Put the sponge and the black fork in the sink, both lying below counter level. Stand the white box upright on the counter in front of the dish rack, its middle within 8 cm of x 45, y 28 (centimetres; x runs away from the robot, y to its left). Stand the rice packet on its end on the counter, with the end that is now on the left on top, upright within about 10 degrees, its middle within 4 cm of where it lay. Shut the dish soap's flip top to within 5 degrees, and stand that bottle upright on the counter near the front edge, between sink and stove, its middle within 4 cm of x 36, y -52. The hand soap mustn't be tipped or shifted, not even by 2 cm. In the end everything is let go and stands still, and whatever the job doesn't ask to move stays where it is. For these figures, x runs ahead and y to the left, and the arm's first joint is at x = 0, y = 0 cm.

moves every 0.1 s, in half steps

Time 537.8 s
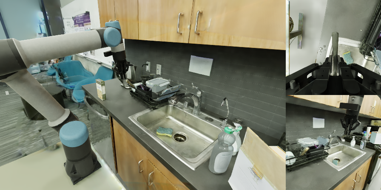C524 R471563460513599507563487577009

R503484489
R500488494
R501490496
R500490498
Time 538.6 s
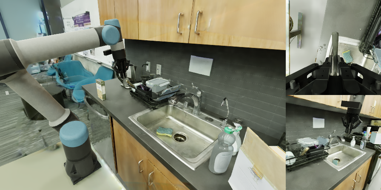C524 R471561459514599507563486577009

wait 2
R507508504
R528524512
R557550523
R593584533
R628622540
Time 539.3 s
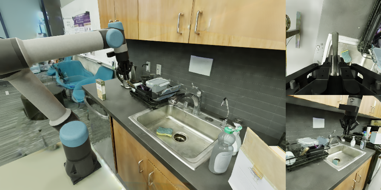C524 R475564461514599507563485576009

R655662542
R676698534
R638664523
R643686512
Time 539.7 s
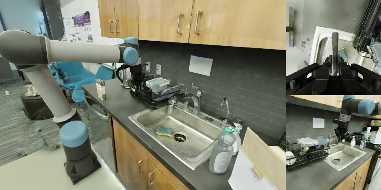C524 R496585466514599507563485576009

R642710498
R612672493
R614700480
R609720465
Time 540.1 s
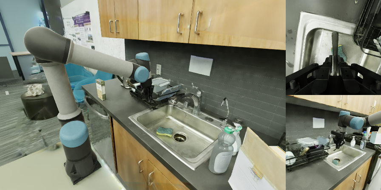C524 R510604466514599507563485576009

R605744451
R578698456
R565702445
R548700436
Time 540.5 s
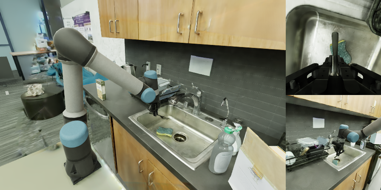C524 R523632460514599507563485576009

R536702429
R525696426
R511674429
R501642440
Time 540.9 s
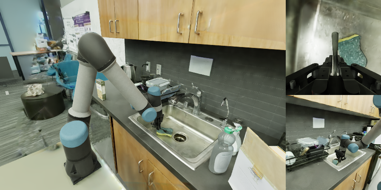C524 R527655452514599507563485576009

R497604453
R494568468
R493540481
R493524489
